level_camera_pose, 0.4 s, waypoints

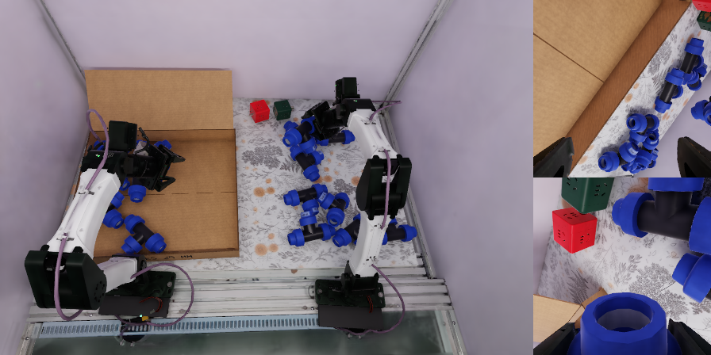R 199 821 676, -46 79 41, 52 61 -59, 55. L -198 783 465, 54 74 41, 42 -66 62, 63. Camera 989, 6 87 50, 100 -7 0
R550705419454579541552561441055 L450696366554574541542434562063

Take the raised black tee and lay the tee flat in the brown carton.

R534691416431555546536582457040 L464684370575550543530416545062
